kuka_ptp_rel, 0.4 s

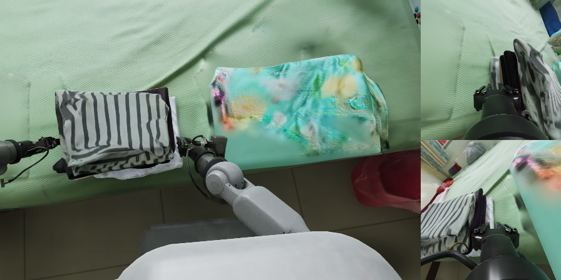R joints -56 74 -15 84 63 -15 25, 467 54 25, 62 41 -67, 4 -87 -50, 20. L joints 19 -32 52 -49 -94 31 32, 486 429 27, 36 -47 -81, 3 -86 51, 23. Camera 116 -14 1152, 29 -2 -96, -8 -100 0

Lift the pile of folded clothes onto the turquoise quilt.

R: PTP_REL {A1 0.00, A2 -0.13, A3 -0.07, A4 -0.17, A5 -0.01, A6 0.26, A7 -0.54}
R: GRIP(0.0)
L: PTP_REL {A1 0.11, A2 0.15, A3 -0.13, A4 -0.54, A5 -0.57, A6 -0.05, A7 -0.80}
L: GRIP(0.0)
